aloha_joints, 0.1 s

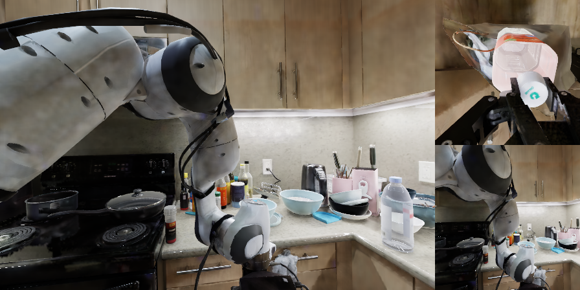R joints -20 44 0 -121 5 164 -51, 506 -190 -121, -2 2 -100, -45 89 2, 32. Camera 2 -290 396, 93 37 -1, 37 -93 -3
[-0.356, 0.760, 0.006, -2.109, 0.089, 2.866, -0.882, 0.36]

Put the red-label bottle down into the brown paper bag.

[-0.360, 0.888, 0.010, -2.021, 0.086, 2.924, -0.887, 0.00]
